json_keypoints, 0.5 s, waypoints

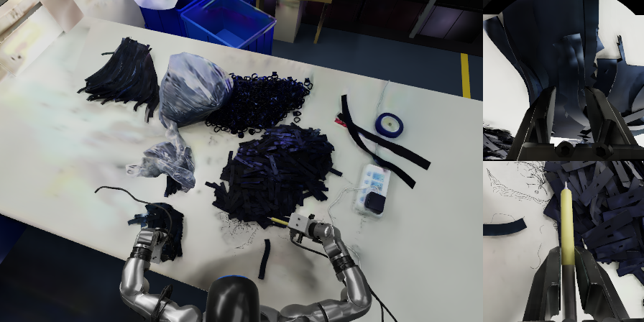R 308 -186 104, 37 58 -72, 91 -37 17, 12. L 298 282 32, 23 -7 -97, 24 97 -1, 29. Camera 37 -22 1091, 48 1 -88, -3 -100 -2
{"right": {"points": [263.3, -255.8, 190.0, 293.7, -179.9, 100.8, 322.6, -191.7, 106.2]}, "left": {"points": [269.8, 290.4, 148.5, 303.9, 306.0, 31.9, 292.0, 258.6, 32.4]}}

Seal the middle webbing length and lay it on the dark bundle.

{"right": {"points": [261.9, -259.8, 188.4, 298.1, -186.5, 100.0, 316.2, -194.3, 103.2]}, "left": {"points": [270.5, 292.8, 149.6, 305.9, 310.3, 33.4, 293.4, 260.5, 33.4]}}
